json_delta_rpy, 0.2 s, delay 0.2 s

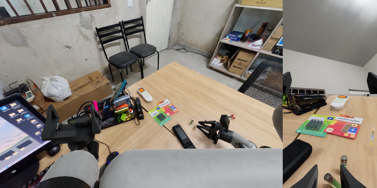R 362 -231 58, 59 78 -21, 79 -61 -1, 26. L 239 241 372, 26 -18 95, 19 -95 -23, 89. Base. Camera 64 61 602, 70 2 -72, 0 -100 -2

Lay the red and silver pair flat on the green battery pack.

{"right": {"position": {"x": 7.5, "y": -31.6, "z": 8.7}, "rotation": {"roll": -9.1, "pitch": 6.8, "yaw": 4.6}, "grip": 0.42}}
